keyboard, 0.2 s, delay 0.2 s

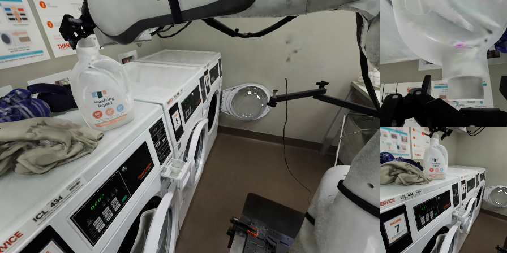R -295 74 561, -62 62 48, -61 0 -79, 84. Camera 349, 0 53 85, 100 0 0

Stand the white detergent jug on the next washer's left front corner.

> a3 f4 w3
